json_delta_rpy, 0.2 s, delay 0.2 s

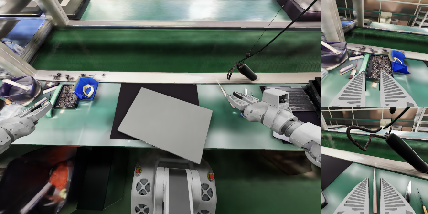R 491 -228 44, 79 33 -52, 39 -92 0, 29. L 357 589 89, 82 13 -55, 19 -98 6, 37. Base. Camera 144 77 554, 46 5 -89, 7 -100 -1

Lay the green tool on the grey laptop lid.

{"left": {"position": {"x": 2.7, "y": 10.8, "z": -21.5}, "rotation": {"roll": 1.0, "pitch": 0.2, "yaw": -0.9}, "grip": 0.36}}
